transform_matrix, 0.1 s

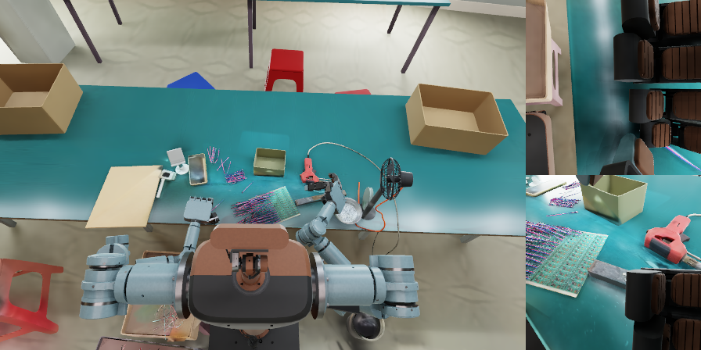R 468 -273 122, 31 75 -58, -46 65 61, 144, tips -79 -43 124, -125 -203 92, -100 -217 86, -14 -82 62, 5 -92 53. L 399 213 2, -2 2 -100, 96 29 -1, 0, tips -72 88 95, -66 99 98, -38 89 79, -12 83 62, 8 92 54. Camera -156 -18 1219, 53 -1 -85, 0 -100 2
right matrix: -0.836 -0.456 0.305 0.468 -0.080 0.651 0.754 -0.273 -0.543 0.606 -0.581 0.122; gripper: 0.144; thumb: -0.079 -0.043 0.124; index: -0.125 -0.203 0.092; middle: -0.100 -0.217 0.086; ring: -0.014 -0.082 0.062; little: 0.005 -0.092 0.053
left matrix: -0.288 0.958 -0.018 0.399 0.957 0.288 0.024 0.213 0.028 -0.010 -1.000 0.002; gripper: 0.000; thumb: -0.072 0.088 0.095; index: -0.066 0.099 0.098; middle: -0.038 0.089 0.079; ring: -0.012 0.083 0.062; little: 0.008 0.092 0.054

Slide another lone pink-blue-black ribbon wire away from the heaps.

right matrix: -0.835 -0.457 0.308 0.472 -0.080 0.653 0.753 -0.274 -0.545 0.604 -0.581 0.126; gripper: 0.145; middle: -0.101 -0.217 0.086; ring: -0.014 -0.081 0.062
left matrix: -0.288 0.957 -0.021 0.393 0.957 0.289 0.028 0.217 0.033 -0.012 -0.999 0.001; thumb: -0.072 0.087 0.095; index: -0.066 0.098 0.098; ring: -0.012 0.082 0.061
